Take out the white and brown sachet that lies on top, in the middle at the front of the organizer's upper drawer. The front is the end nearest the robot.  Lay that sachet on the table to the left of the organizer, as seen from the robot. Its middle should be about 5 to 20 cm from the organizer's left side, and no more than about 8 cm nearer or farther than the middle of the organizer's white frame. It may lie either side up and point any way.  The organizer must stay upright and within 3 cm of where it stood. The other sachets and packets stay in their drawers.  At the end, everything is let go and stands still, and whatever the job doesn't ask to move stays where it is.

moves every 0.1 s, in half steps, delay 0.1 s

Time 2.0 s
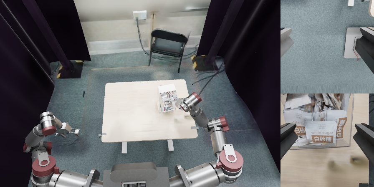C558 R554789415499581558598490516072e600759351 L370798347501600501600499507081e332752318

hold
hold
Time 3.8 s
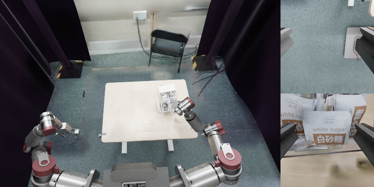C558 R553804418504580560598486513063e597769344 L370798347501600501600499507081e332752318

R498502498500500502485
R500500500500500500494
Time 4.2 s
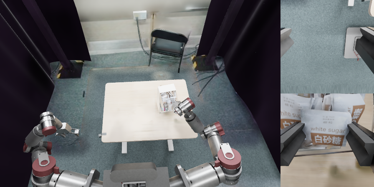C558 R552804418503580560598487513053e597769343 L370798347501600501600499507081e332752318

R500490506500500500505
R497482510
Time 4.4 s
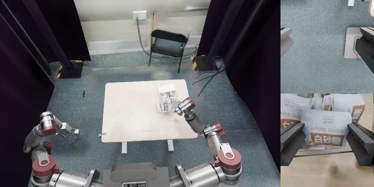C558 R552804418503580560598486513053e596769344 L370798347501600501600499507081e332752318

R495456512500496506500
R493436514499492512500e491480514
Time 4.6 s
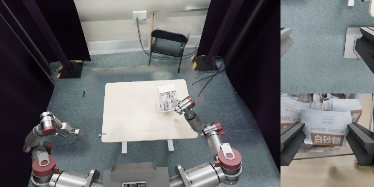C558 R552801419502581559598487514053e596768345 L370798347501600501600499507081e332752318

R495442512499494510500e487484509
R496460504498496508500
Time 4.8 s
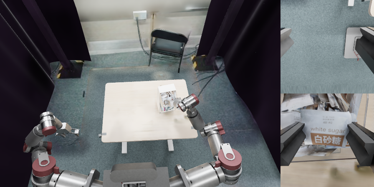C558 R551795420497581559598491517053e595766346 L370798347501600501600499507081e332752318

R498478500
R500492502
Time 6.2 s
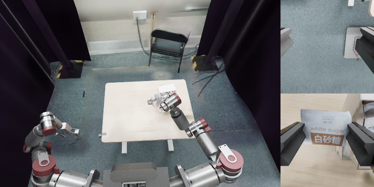C558 R516790417490580559597495522053e569760344 L370798347501600501600499507081e332752318

R410564499506490504500e459530452
R438592501504490504500
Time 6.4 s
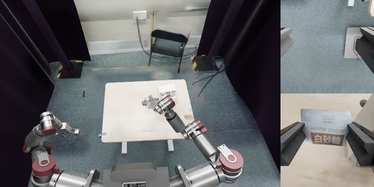C558 R504797417486577562596497526053e564763339 L370798347501600501600499507081e332752318

R461604510504490504500
R483612513504492502500
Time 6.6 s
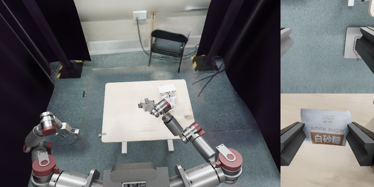C558 R498807419482576563595498530053e564768335 L370798347501600501600499507081e332752318

R495614516504492502500
R499616516504492504500
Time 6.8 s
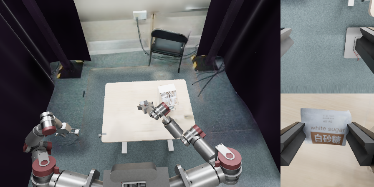C558 R497818421479574564594498533053e567772332 L370798347501600501600499507081e332752318

R499616516504492504500
R501604514502492502500
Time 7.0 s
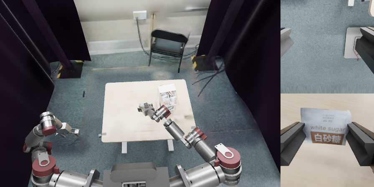C558 R497827422476573564594499535053e569775330 L370798347501600501600499507081e332752318

R501588512502494500500
R499566510
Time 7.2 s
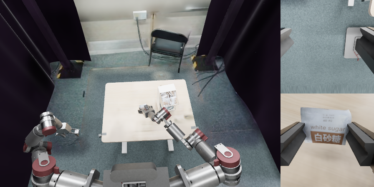C558 R497839425474572565592499538053e571777329 L370798347501600501600499507081e332752318

R498552506
R498530504
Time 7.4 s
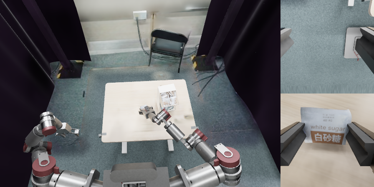C558 R498844425474572564592499538053e571777328 L370798347501600501600499507081e332752318

R498516504
R500508502
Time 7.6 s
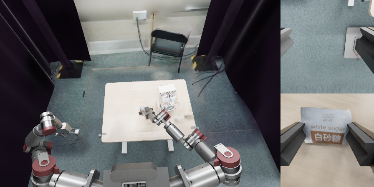C558 R498847425474572564592499538053e570777328 L370798347501600501600499507081e332752318

hold
hold
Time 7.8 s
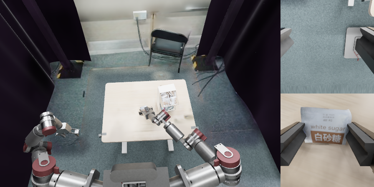C558 R497848426474572564592499539053e570777328 L370798347501600501600499507081e332752318

hold
hold
R500500500500500500519
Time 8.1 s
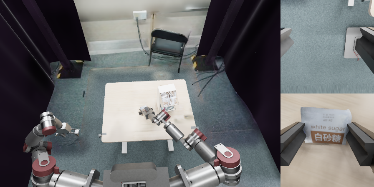C558 R497848426474572564592499538053e570777328 L370798347501600501600499507081e332752318

R500500500500500500519
R500500500500500500513
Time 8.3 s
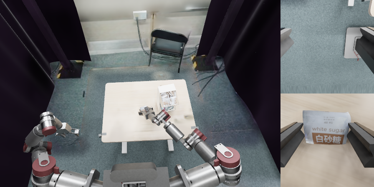C558 R497848426474572564592499538064e570777328 L370798347501600501600499507081e332752318

hold
hold
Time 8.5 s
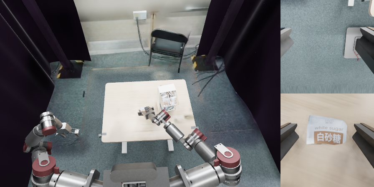C558 R497848426474572564592499538071e570777328 L370798347501600501600499507081e332752318

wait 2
R500484498
R500470494
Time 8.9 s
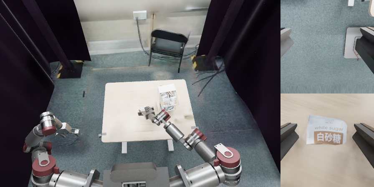C558 R497847426474572564592499539071e570777328 L370798347501600501600499507081e332752318

R503436488
R507410484
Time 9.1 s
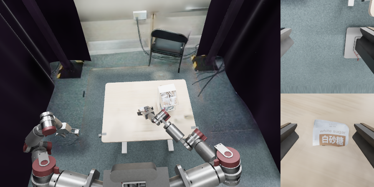C558 R496840423473572564592499539071e571777328 L370798347501600501600499507081e332752318

R507424486
R505444490
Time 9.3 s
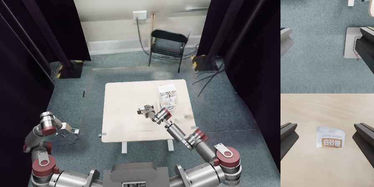C558 R496833422473572564592499539071e572777329 L370798347501600501600499507081e332752318

R502472496
R500494500
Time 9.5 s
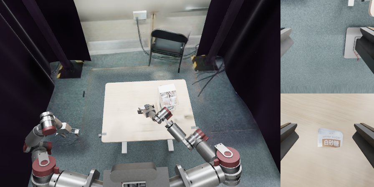C558 R497828421474572564592499539071e572777329 L370798347501600501600499507081e332752318

hold
hold
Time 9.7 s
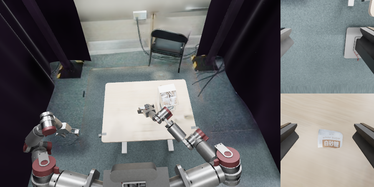C558 R497828421474572564592499539071e572777329 L370798347501600501600499507081e332752318

hold
hold
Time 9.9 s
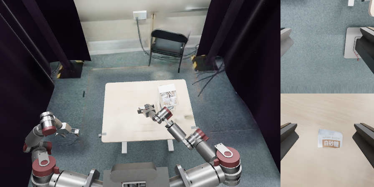C558 R497828421474572564592499539071e572777329 L370798347501600501600499507081e332752318

hold
hold
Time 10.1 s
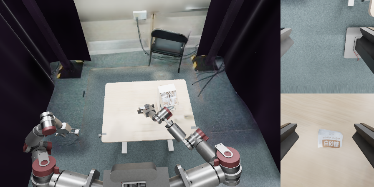C558 R497828421474572564592499539071e572777329 L370798347501600501600499507081e332752318

hold
hold
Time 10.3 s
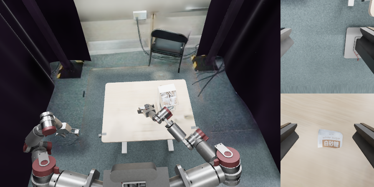C558 R497828421474572564592499539071e572777329 L370798347501600501600499507081e332752318

hold
hold
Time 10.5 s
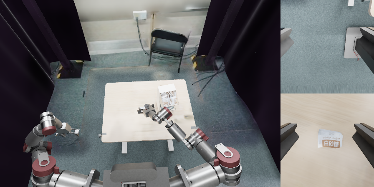C558 R497828421474572564592499539071e572777329 L370798347501600501600499507081e332752318

hold
hold
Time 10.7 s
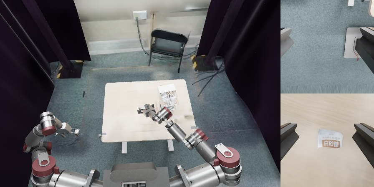C558 R497828421474572564592499539071e572777329 L370798347501600501600499507081e332752318

done
